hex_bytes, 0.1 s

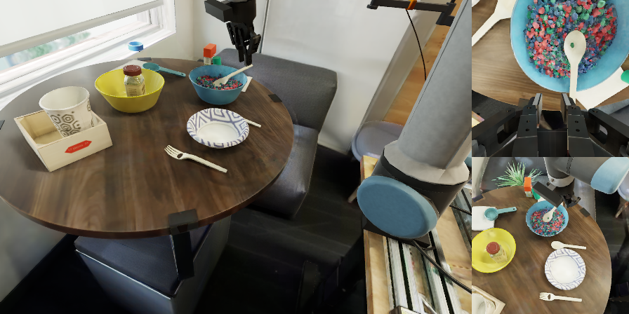R 51 265 736, 19 97 14, -55 -1 84, 25. Camera 393, 6 66 75, 100 -10 0

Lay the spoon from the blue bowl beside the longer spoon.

7EB7FB80B8067FA800B46
